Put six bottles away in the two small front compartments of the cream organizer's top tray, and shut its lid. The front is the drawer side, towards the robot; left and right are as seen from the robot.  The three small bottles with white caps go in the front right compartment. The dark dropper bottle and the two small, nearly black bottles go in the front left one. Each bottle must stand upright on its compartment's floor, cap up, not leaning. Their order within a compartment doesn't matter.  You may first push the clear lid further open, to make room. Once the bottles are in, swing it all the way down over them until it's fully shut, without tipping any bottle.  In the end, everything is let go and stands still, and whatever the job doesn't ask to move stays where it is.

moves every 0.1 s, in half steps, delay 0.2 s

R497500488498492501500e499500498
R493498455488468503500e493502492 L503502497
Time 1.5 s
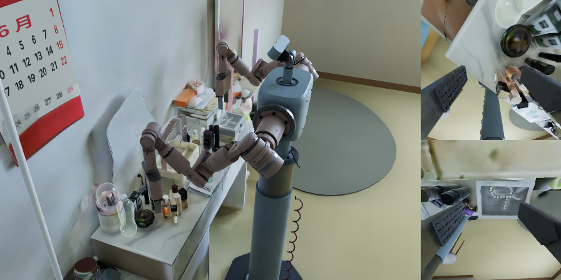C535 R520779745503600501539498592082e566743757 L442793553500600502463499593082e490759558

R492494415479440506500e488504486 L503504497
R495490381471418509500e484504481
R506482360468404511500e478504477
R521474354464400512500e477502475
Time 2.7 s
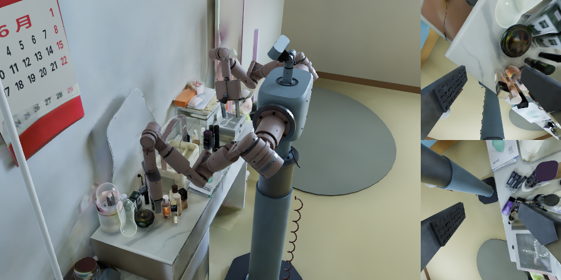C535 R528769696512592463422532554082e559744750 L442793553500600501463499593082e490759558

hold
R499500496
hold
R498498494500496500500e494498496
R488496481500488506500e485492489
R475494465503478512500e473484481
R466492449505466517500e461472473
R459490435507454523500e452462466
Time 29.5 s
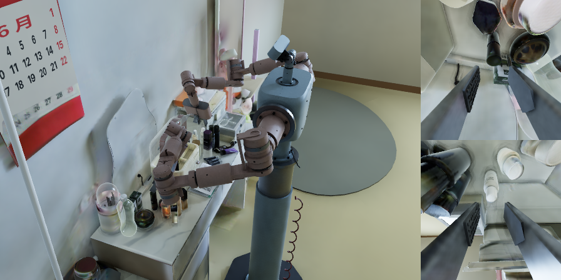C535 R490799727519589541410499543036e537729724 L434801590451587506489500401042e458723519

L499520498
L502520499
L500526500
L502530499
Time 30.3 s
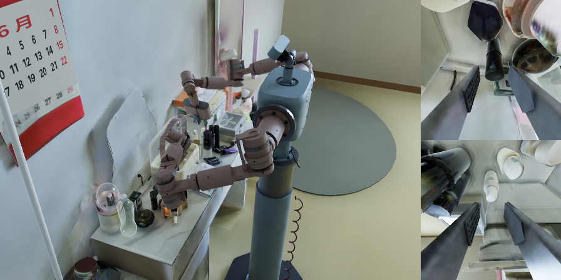C535 R490799727519589541410499543036e537729724 L434810590451587506488500401042e460727518

L500506500497500499481
L500502500500500500491e504510499
L500500500500500500494e504510494
L502502499500500500494
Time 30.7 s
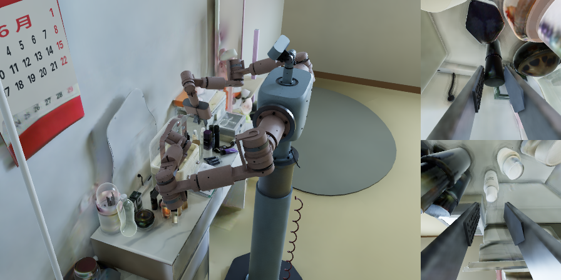C535 R490799727519589541410499543036e537729724 L434812590451587505488499401029e460728519

L502502499500500500494
L500488500500500500504
L500478500
L500460500
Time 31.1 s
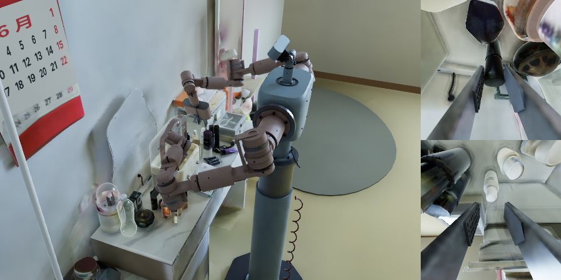C535 R490799727519589541410499543036e537729724 L434812589451587505488499401028e460728519

L498442501
L498440501
L498446501
L525448503501500493500
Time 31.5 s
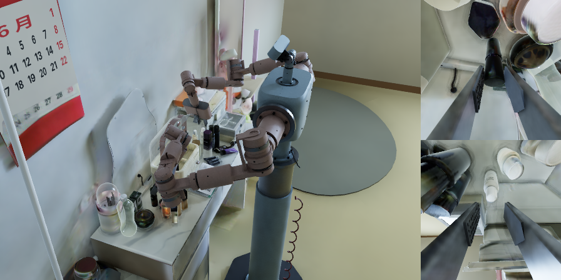C535 R490799727519589541410499543036e537729724 L434804589451587504488499401028e459725519

L552444505502498488500
L562442503501498487500
L564440502500502485500
L563440496500504485500
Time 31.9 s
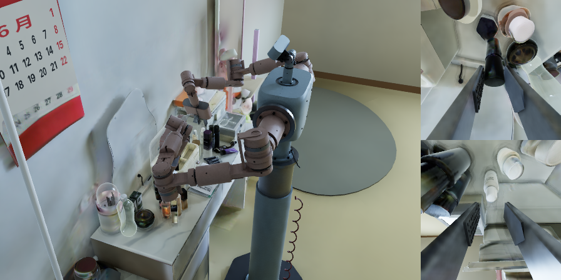C535 R490799727519589541410499543036e537729724 L441793589456590504490500401028e458719519

L563440492498504486500e497486510
L563442485497504488500e497490510
L565444485497508488500
L560444478497510488500
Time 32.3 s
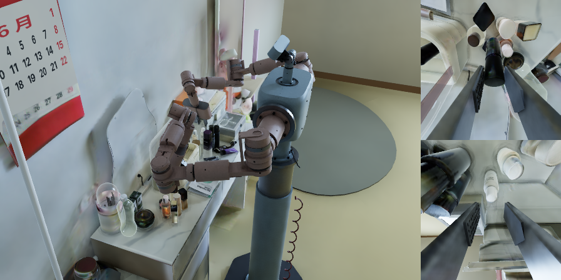C535 R490799727519589541410499543036e537729724 L455781587467594504488500401028e457714521

L554442474496510491500
L531466485498506494500
L508488499
hold
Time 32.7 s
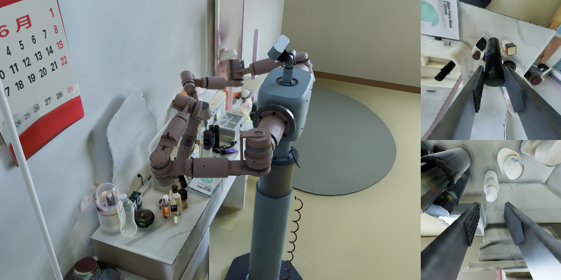C535 R490799727519589541410499543036e537729724 L466770583474597503482498402028e456710523

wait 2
L506500530501506504500e500488526
L524500596503516512500e506452588
L537498640503524518500e517424633
L531498615500522517500e522434614
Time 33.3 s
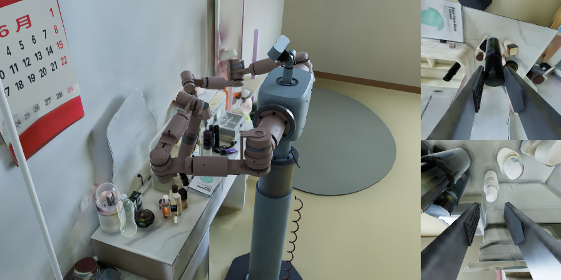C535 R490799727519589541410499543036e537729724 L469770588473596505478499402028e456707527

L515498552500510511500e514468555
L503498514
hold
hold
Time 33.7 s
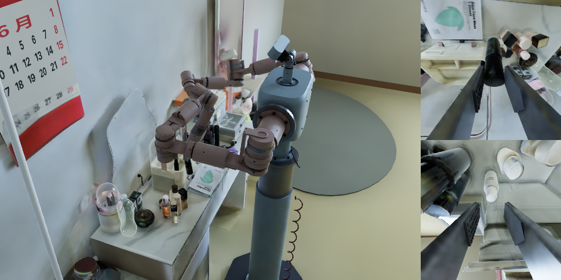C535 R490799727519589541410499543036e537729724 L473770606466593509468498405028e459697545

hold
L496504523501494504500e507494523
L488512576505482513500e530478580
L482514615508476525500e555468620
L486508598508484525500e555474603
L495502547503496514500e528488547
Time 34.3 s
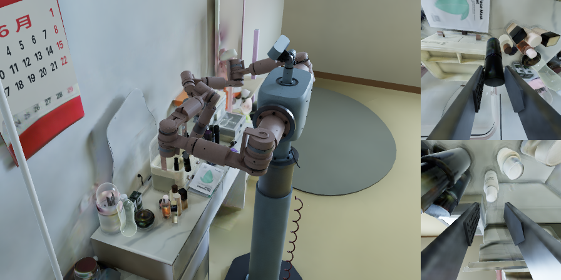C535 R490799727519589541410499543036e537729724 L470772619456589507481499402028e463694555

L500498511
hold
hold
hold
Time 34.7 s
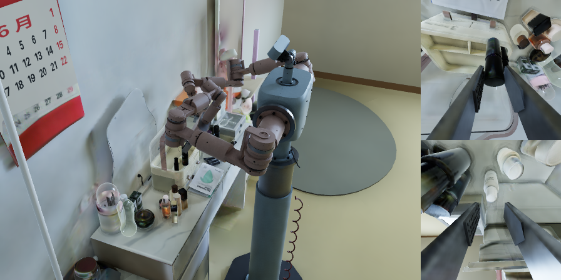C535 R490799727519589541410499543036e537729724 L470772625451587508483499401028e468692565

hold
L489502504
L478502509
L472502511
L471502509
L473502509
L485510506
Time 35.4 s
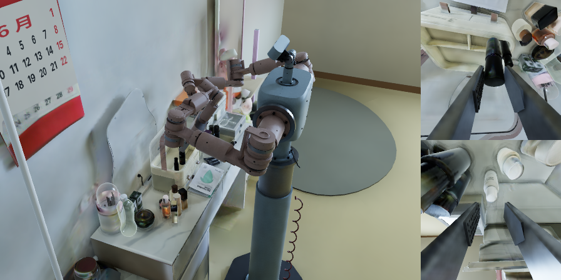C535 R490799727519589541410499543036e537729724 L466772627450586508482499402028e468692564

L494518502
L497524499
L499526498
L501526497
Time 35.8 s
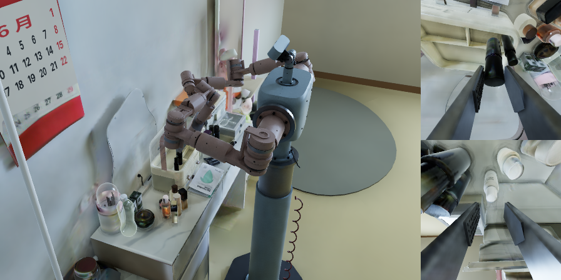C535 R490799727519589541410499543036e537729724 L463774628450586508482499402028e468693563

L500526496
L499528496
L499528498
L500524500
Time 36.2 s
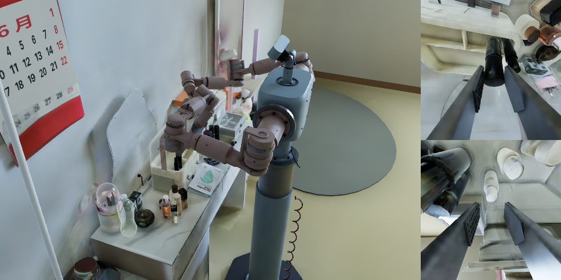C535 R490799727519589541410499543036e537729724 L462779627450586508483499401028e467696563

L500520500
L502512499500500500514
L502504499500500500506
hold
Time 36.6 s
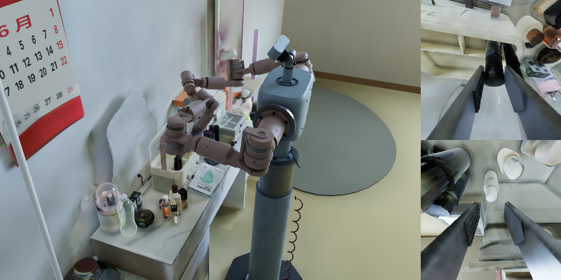C535 R490799727519589541410499543036e537729724 L462784627450586508483499401036e467699563

hold
hold
hold
hold
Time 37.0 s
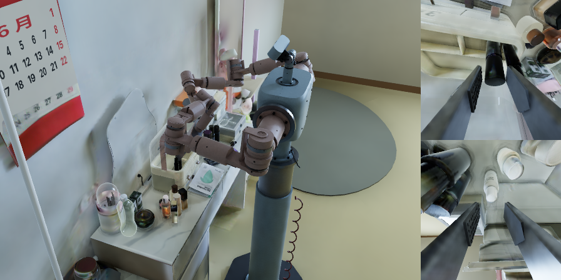C535 R490799727519589541410499543036e537729724 L462784627450586508483499401035e467699563

L506488500
L514476497
L524460495
L531446496
L535438497501500502495
L537436496501500502495
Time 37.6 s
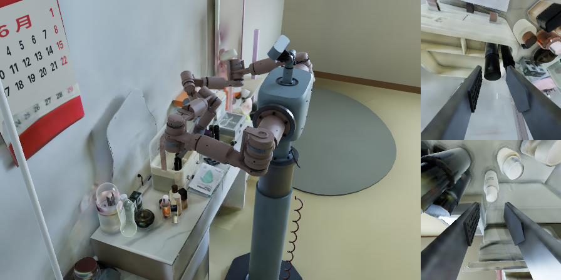C535 R490799727519589541410499543036e537729724 L465779626450586507483499401035e468696564

L521462498
L504488500
hold
hold
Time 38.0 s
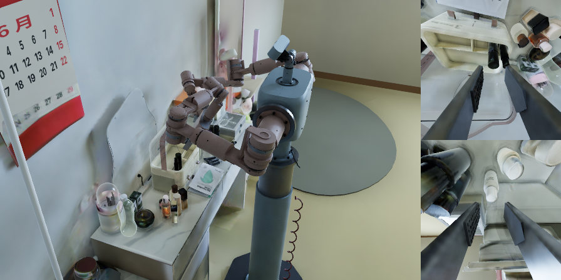C535 R490799727519589541410499543036e537729724 L471768626450586508483500401031e469690565

hold
L503504475498500494500e489508483
L511512416490496480500e464530443
L519520344480492467500e443558396
L524520298478490461500e439576361
L525514285479492463500e452582345
